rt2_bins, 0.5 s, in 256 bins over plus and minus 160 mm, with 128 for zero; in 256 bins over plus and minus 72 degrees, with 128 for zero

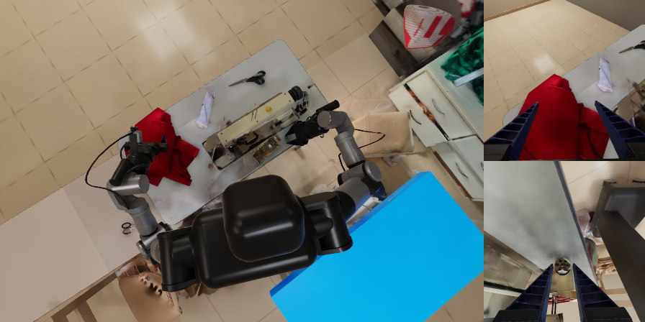R 319 -292 18, 0 44 -90, -100 0 0, 36. L 436 329 207, 78 -19 -60, -25 -97 -2, 103. Camera 145 2 1131, 10 -3 -99, -22 -98 1

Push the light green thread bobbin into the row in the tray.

0 128 129 148 121 132 90 170 128 128 128 128 128 128 0
